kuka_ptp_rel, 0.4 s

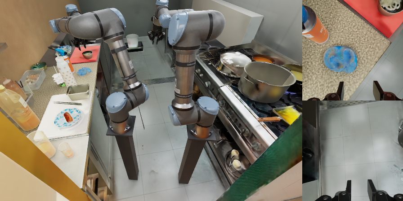R joints 104 -77 86 -117 -85 6, 602 67 306, 28 16 -95, 18 -98 -12, 28. L joints -43 -114 -76 -67 89 -7, 590 675 256, 16 15 -98, 80 -59 4, 47. Camera -593 0 800, 72 7 -69, 7 -100 -2

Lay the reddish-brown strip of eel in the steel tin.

R: GRIP(28.2)
L: PTP_REL {A1 1.14, A2 11.58, A3 -9.98, A4 -7.65, A5 0.59, A6 5.42}
L: GRIP(47.9)
